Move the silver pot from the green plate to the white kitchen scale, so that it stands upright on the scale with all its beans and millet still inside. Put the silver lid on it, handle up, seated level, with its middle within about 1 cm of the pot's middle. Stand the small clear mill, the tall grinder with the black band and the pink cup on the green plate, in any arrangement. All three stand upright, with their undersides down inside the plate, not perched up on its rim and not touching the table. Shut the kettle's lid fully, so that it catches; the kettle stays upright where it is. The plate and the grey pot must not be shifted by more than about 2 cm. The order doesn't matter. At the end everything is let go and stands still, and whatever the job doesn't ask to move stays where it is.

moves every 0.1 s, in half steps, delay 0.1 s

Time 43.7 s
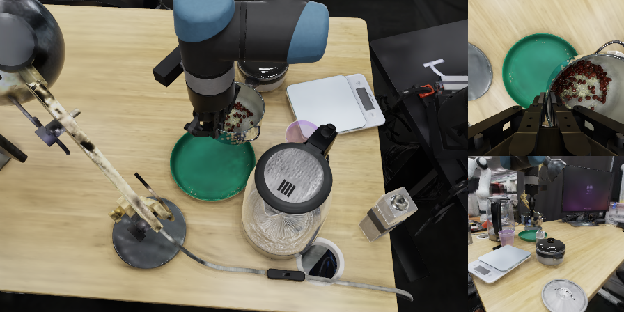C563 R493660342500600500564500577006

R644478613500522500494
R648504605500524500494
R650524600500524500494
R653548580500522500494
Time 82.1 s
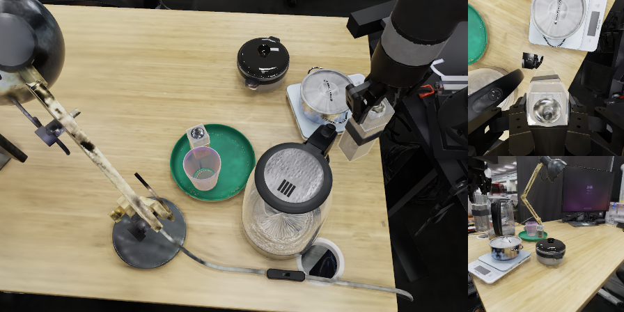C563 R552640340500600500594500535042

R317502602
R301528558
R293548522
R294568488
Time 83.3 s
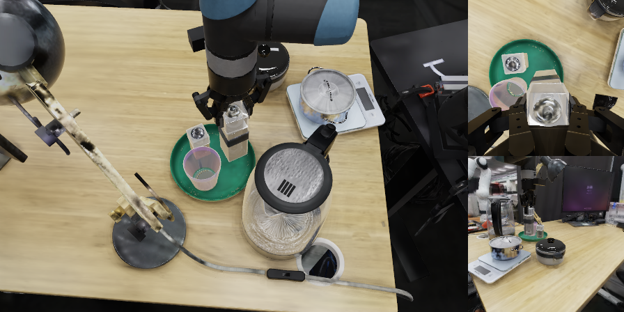C563 R497658343500600500594500535042

R493550493
R500536494
R501526496
R503518497500498500518
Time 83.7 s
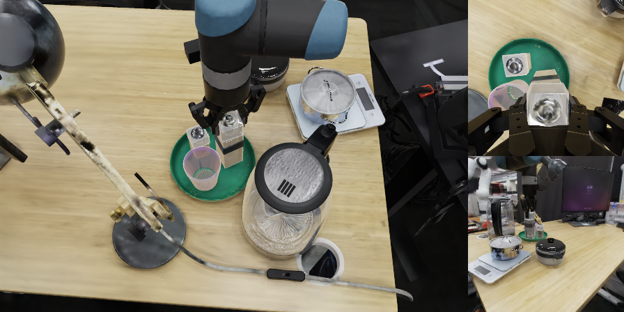C563 R495663342499600500594500535042

R503514497500498500518
R504512496500498500518
R504510496499498499518
R504508496499498499518
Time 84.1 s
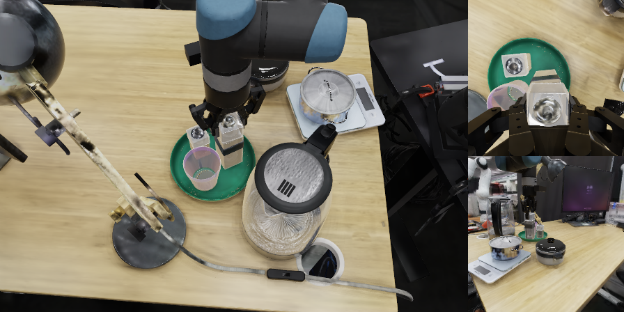C563 R495664342499600500594501535048

R503506497500500497505
R501504499
hold
hold
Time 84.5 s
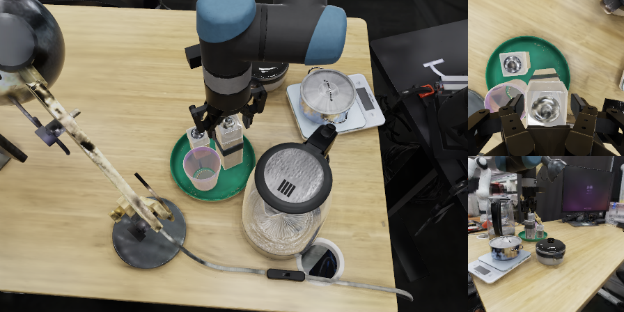C563 R496666342500600500594500535060

hold
R499496501
R499496501
hold
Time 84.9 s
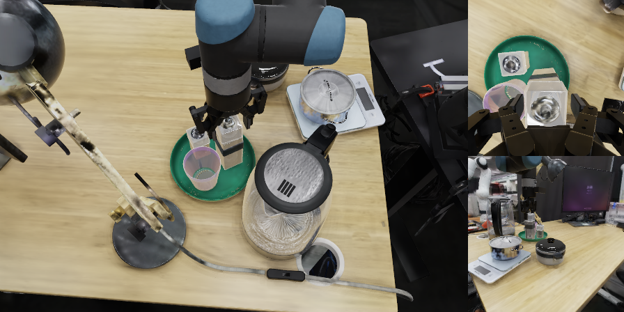C563 R496666342500600500594499535060

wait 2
R500480500
R500460500
R500422500499498501525
R500388500499498501525
R516360501499500501525
R531344505499500501525
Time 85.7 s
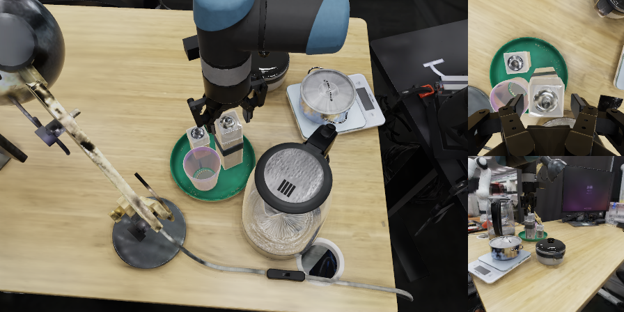C563 R496658342500600500594500535064

R553350508500500500516
R567362511
R564390511
R557414512
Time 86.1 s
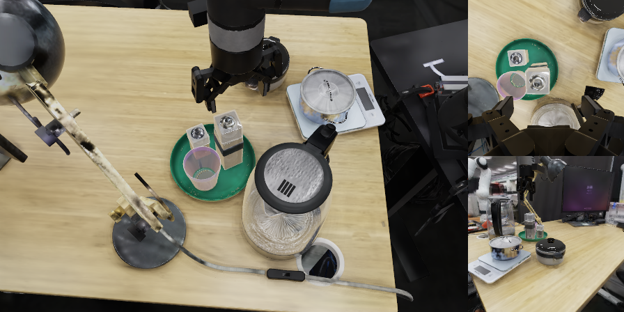C563 R502639342500600500594500535085

R540444510
R526466508
R514480505
R507490504
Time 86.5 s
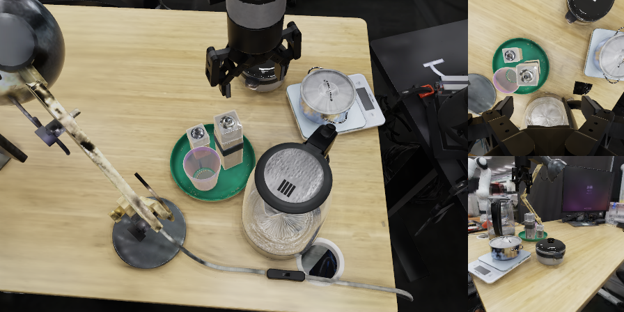C563 R506633343501600500594499535085

R503494503
R500496503
hold
hold
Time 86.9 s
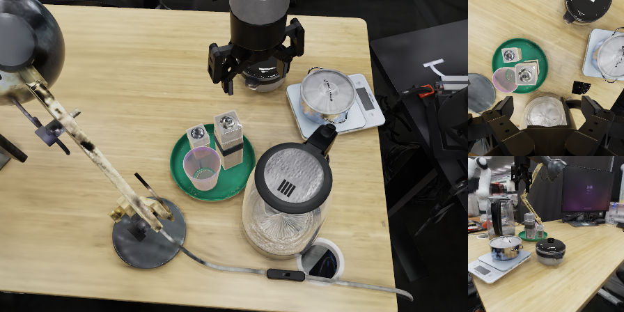C563 R507632344500600500593500535085

hold
hold
hold
hold
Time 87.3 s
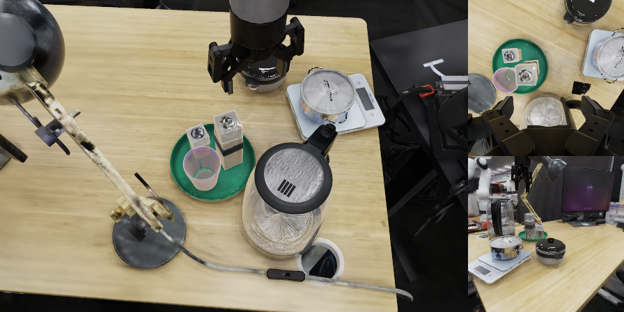C563 R507632344500600500593500535085

hold
hold
hold
hold
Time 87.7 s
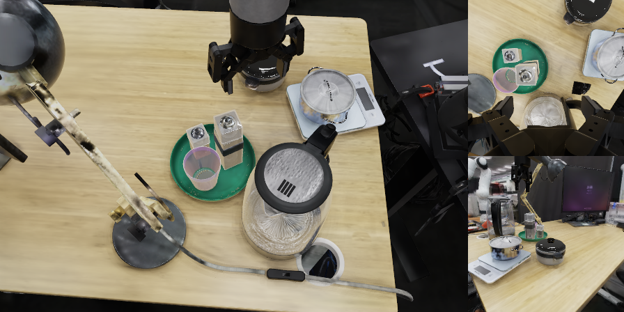C563 R507632344500600500593500535085

hold
hold
hold
hold
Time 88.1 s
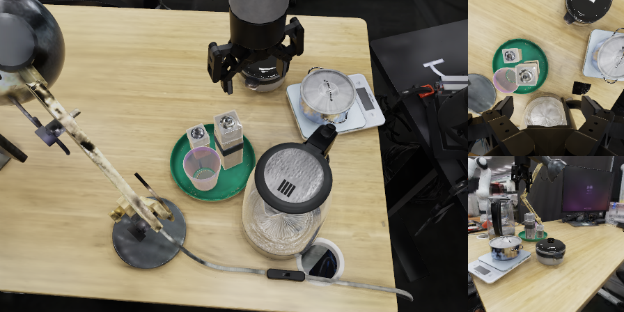C563 R507632344500600500593500535085

done
